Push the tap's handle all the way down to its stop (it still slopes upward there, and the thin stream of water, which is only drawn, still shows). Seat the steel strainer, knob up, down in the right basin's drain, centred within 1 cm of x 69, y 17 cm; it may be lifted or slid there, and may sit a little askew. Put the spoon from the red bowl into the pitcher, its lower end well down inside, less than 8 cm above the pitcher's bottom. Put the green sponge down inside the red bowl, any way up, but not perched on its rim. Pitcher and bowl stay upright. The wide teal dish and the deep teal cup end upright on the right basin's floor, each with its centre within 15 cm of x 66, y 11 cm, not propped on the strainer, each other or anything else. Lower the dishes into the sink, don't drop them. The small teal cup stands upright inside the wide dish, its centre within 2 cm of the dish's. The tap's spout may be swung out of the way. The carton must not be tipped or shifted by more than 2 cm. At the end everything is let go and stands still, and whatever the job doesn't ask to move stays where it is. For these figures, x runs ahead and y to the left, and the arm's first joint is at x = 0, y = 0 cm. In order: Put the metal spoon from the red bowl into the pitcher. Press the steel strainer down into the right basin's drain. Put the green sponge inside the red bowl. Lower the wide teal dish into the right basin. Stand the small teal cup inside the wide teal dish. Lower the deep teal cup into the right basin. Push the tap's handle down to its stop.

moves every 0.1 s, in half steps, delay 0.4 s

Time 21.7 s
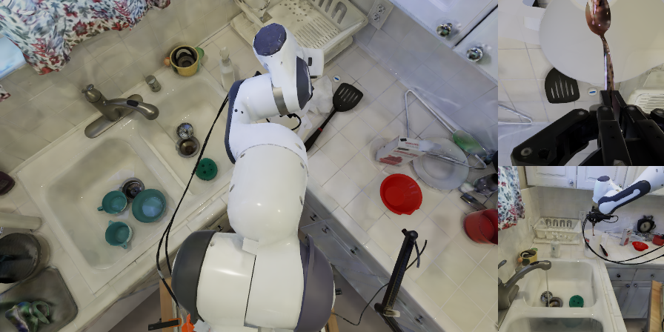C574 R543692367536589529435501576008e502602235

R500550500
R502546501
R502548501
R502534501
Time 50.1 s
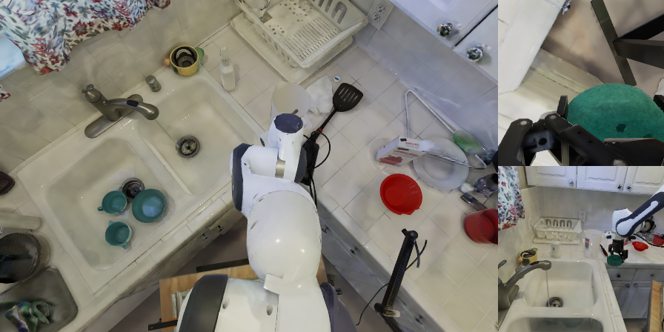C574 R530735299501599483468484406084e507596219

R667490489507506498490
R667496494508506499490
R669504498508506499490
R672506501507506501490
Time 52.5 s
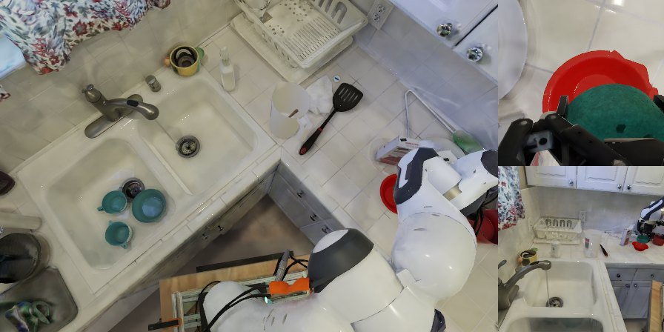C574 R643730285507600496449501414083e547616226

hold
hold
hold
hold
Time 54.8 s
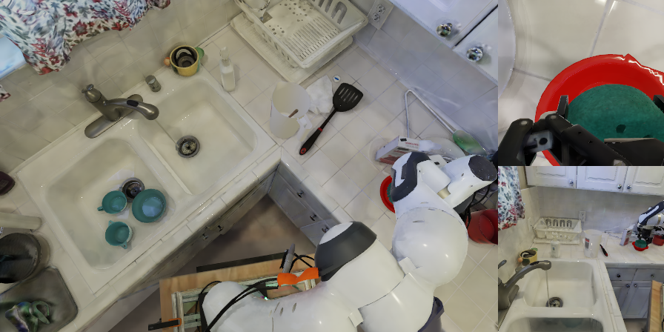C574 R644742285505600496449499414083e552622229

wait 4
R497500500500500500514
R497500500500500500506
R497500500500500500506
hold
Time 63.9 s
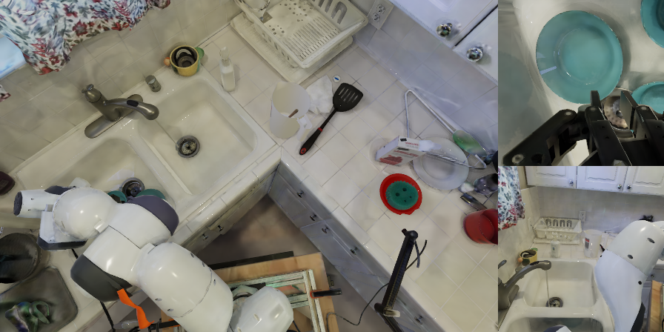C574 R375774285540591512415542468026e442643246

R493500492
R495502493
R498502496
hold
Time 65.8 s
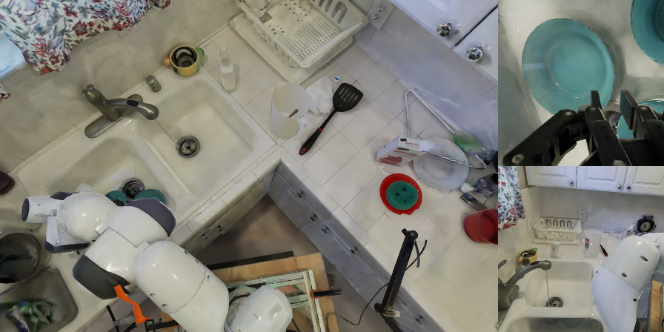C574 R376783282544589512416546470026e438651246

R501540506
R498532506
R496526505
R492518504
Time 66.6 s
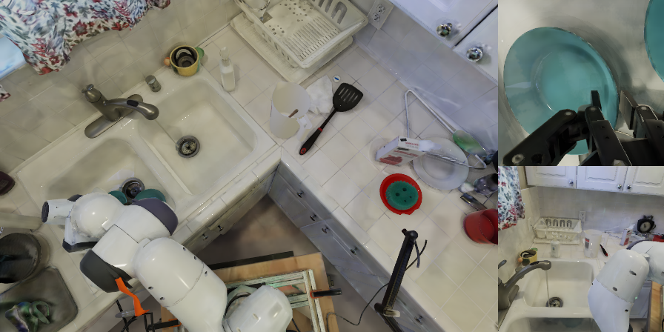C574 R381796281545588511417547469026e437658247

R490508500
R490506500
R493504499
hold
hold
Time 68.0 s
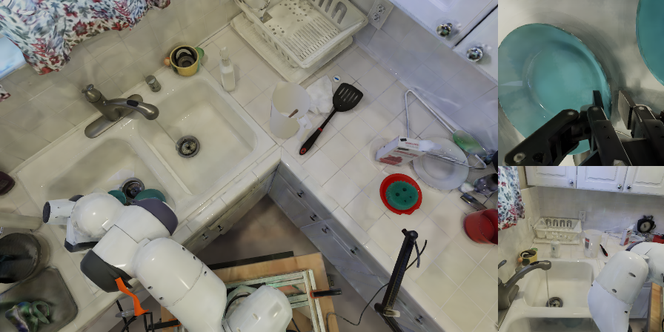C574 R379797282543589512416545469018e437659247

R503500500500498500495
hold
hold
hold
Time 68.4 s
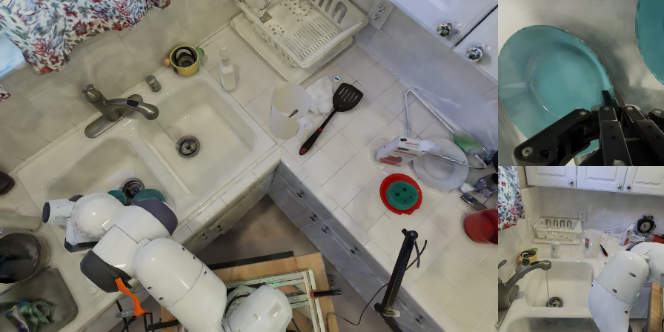C574 R379797282543589512416545470005e437658247

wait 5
R501474496
R499446492
R498410486
R500382477
R509346469498498499496
R524320463497496498497
R537300460497496495497
R548290459495494493497
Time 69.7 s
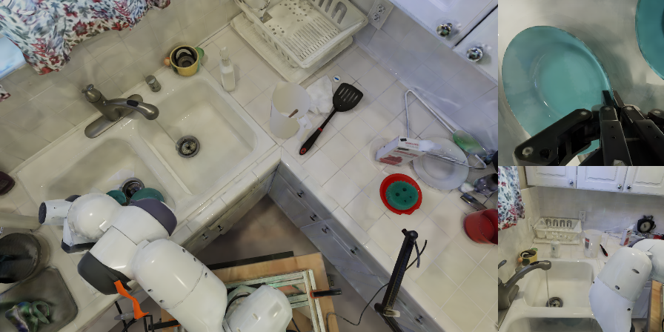C574 R378792282542590514416544469004e438654246

R566292471495492493497
R580300482495490493497
R611330511497488495497
R634360534498486493497
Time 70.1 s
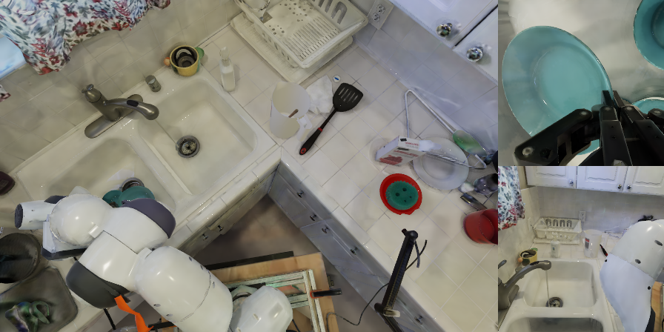C574 R375770279539591516416542468004e443638243

R657404562497486495497
R663440577495486496497
R663468587496486499497
R660482595497484500497
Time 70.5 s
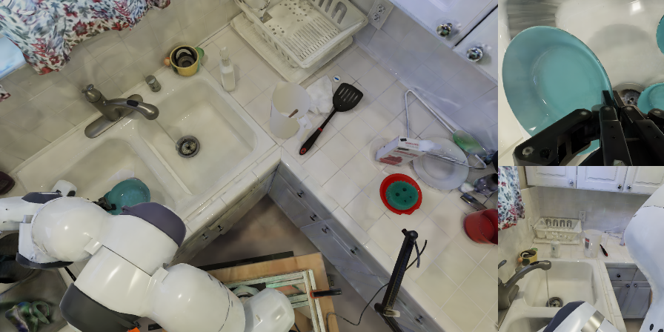C574 R383744280538590518417543463004e454620238

R654486598500482500497
R650486600500482500497
R645498601501482498497
R638508603501480498497
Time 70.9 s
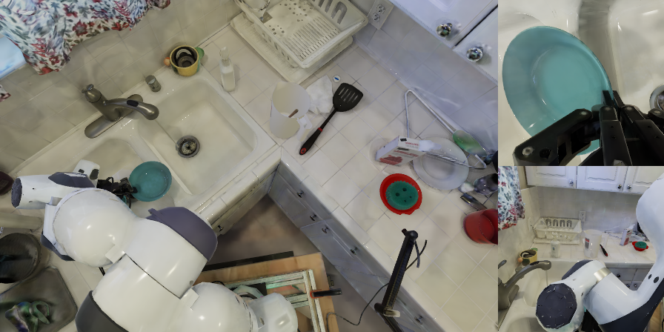C574 R405736294539590519420543458004e467609235

R626538602500482500497
R616562599500482500497
R594598591500486500497e508548570
R574626586498488499497e497570592
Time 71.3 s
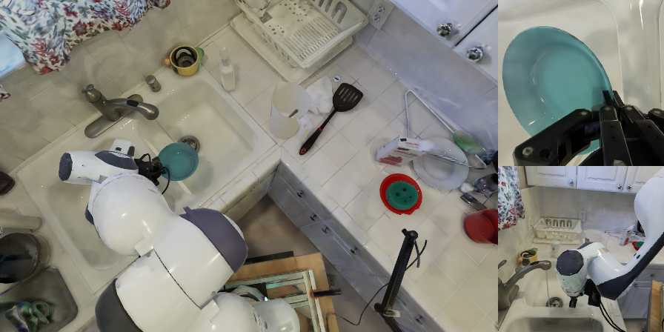C574 R428737312537590522423543452004e477606236

R551652578498490499497
R532666579498490499497
R519666579500494500497
R514662580
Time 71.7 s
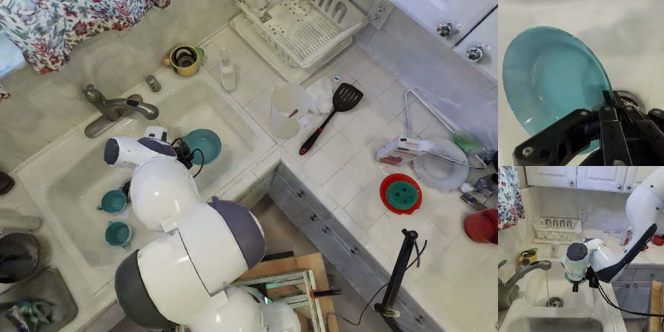C574 R447746326534590525426543448004e481609242

R507632572503496500497
R502606565
R493564551
R489530540506500499497
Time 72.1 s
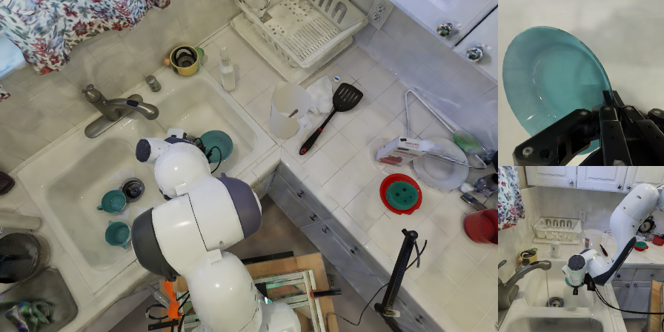C574 R456769334533591525429541443004e480621255

R487508530506500499497
R489498524506500499497
R491496521506500499497
R495498519
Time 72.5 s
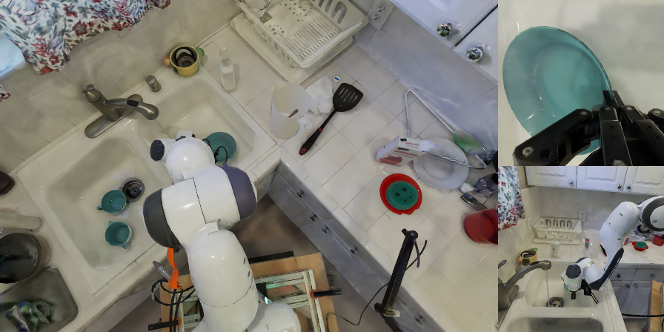C574 R458785339533591524430541441004e478634264

R496500515
R498502509
R499504504
R502502501
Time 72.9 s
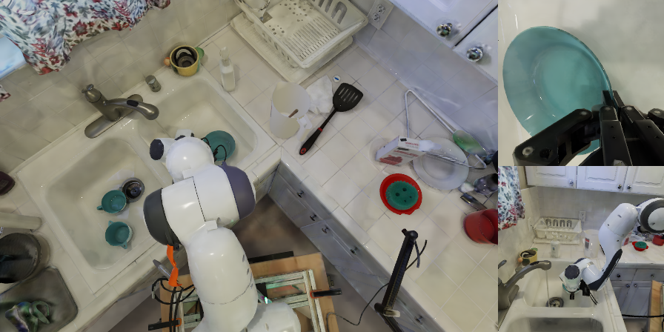C574 R457785341532591526430541442004e478636265

hold
hold
R503498500
hold
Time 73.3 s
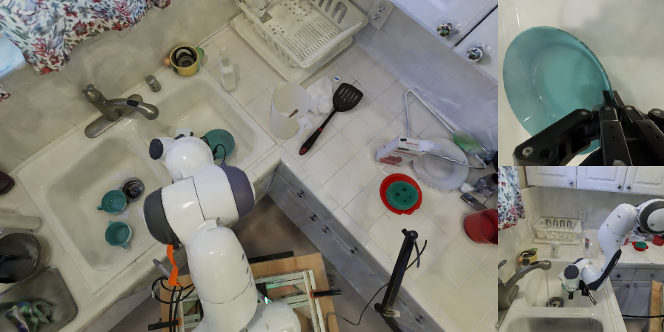C574 R456785343532591527430542442004e478636265

hold
hold
hold
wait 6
R501516496502500494497
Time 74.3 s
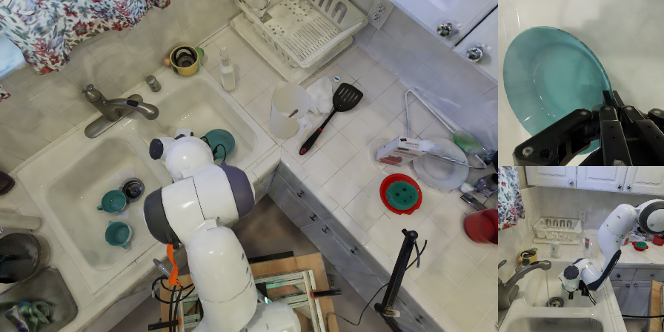C574 R457786343533591527430542442004e477637265

R503534492505500491497
R502544494505500491497
R500550497503500492497
R500546503
R501540506
R501526508
R499518507
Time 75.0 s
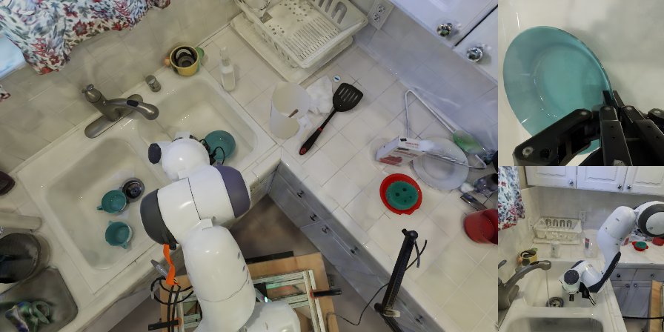C574 R457789342536589528432546443004e475639266

R501510506
R499508504
R499506502
R499508502
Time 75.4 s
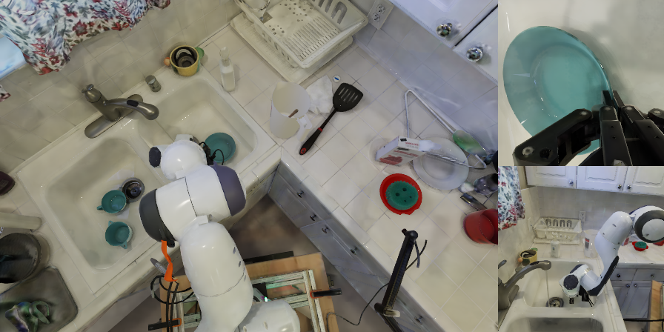C574 R457793342538588529433547443004e473642267

R500506500
R500506500
hold
hold
hold
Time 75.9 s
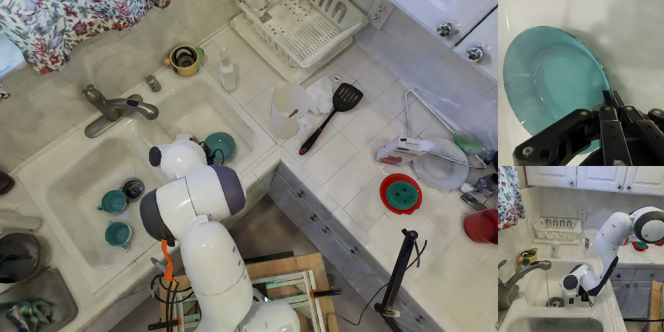C574 R457794342538588529433548443004e473643267

hold
hold
R498500499499500502516
R498500499499500502516
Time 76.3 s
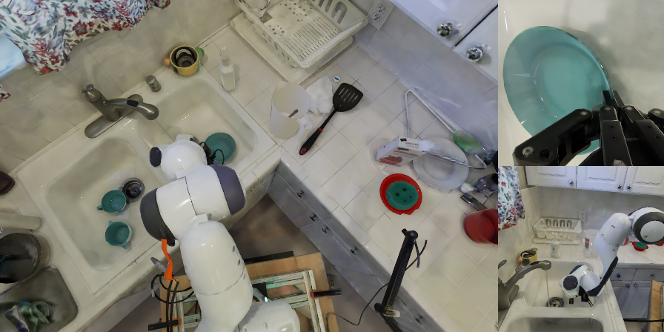C574 R458794342538588529433548443004e473644267

R498500499499500502515
R498500499499500502505
hold
hold
hold
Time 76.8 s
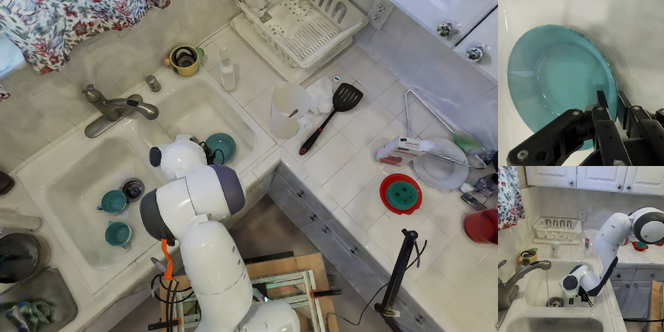C574 R457794342538588529433548444018e473644267

hold
hold
hold
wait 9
R492476491
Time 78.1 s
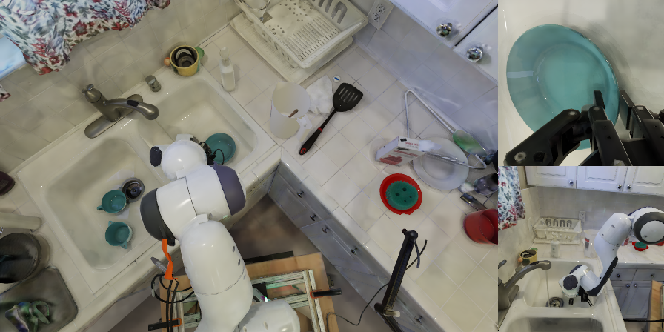C574 R457794342537588529432547444021e473644267

R482450484
R484412475497496500500
R492376465496492499500
R512340456492486497500
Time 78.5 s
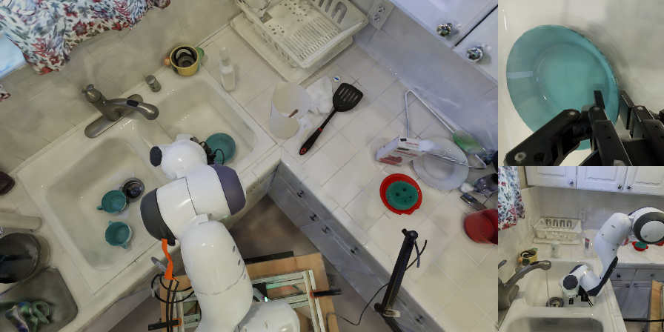C574 R457794342537588529432547443021e473643267

R531318451490482497500
R532312436487480494505
R527314424485478493505
R489342405483476492500
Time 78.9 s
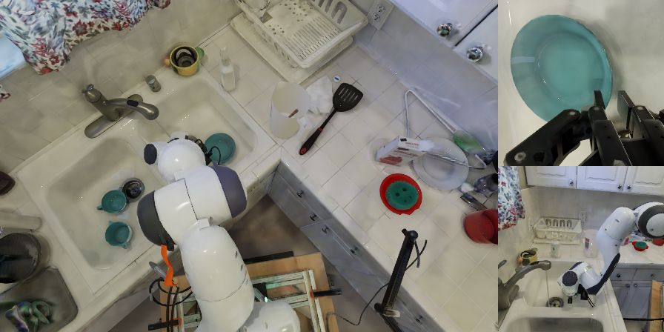C574 R453785341534590529433544441021e475636264

R452368389483474492500
R416408378483474492500
R394438376483476492500
R383464383485478493500
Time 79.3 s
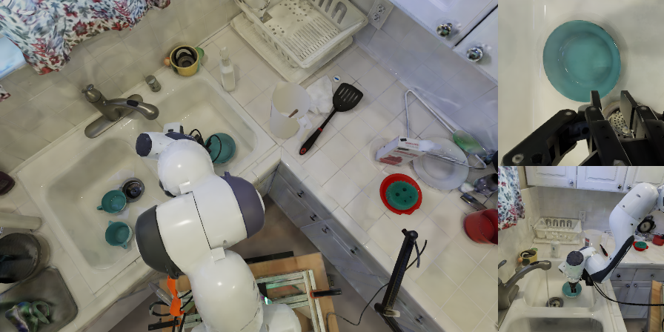C574 R452760337529592527439539431026e482619253

R377482391486480492500
R374490398488480493500
R370492403488480493500
R366498412488482493500
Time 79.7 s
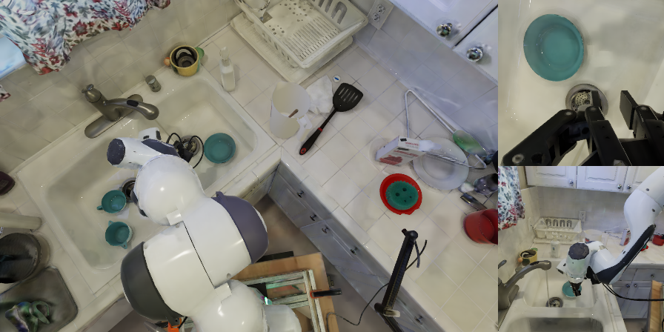C574 R437747322524594523450533420026e482608242

R359506417488482493500
R354522426487482494500
R351538431487482494500
R352558439487484494500
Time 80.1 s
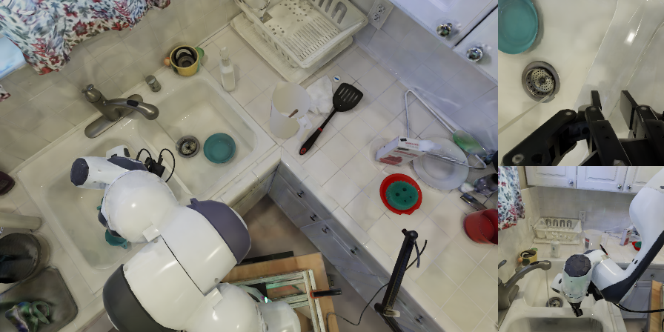C574 R415745305521596520460527412026e476608239

R351574444488486493500
R352594455489488491500
R353606464491490493500
R366614476493492492500e386642522
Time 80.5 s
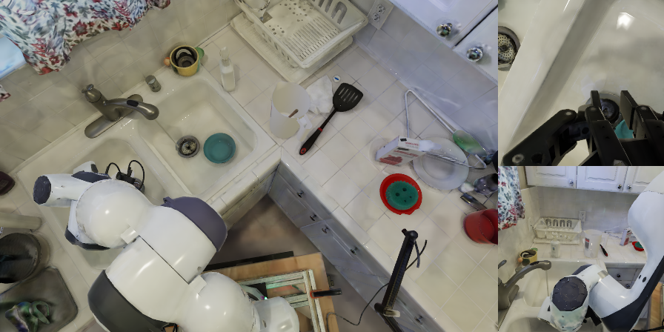C574 R393746291519597516470522407026e467613241

R379616489496492492500e390646510
R403600500499494492500
R422582505502494491500
R451552510503498492500
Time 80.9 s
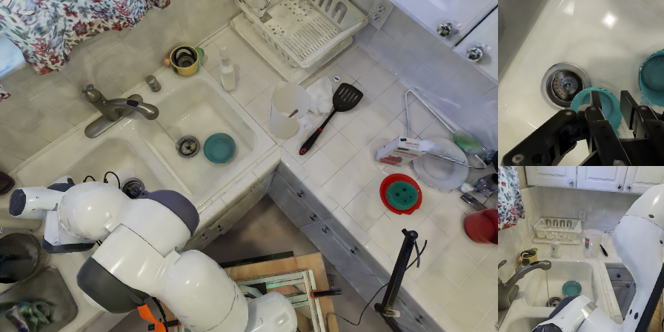C574 R371758281517598511477515404026e455626246

R475526516505500491500
R491510518506500492500
R499500517506500492500
R503500512506500492500
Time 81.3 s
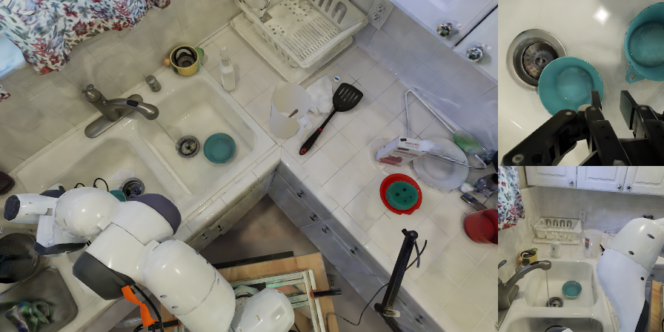C574 R356772278516598508481511402026e443642247

R507500508507500491500
R503502505506500492500
R502504504505500494500
R499504504
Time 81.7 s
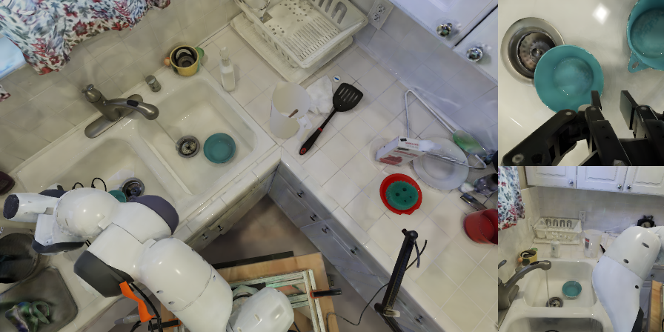C574 R353774279516598508481511402026e441647247

R501502506
R502502504
hold
hold
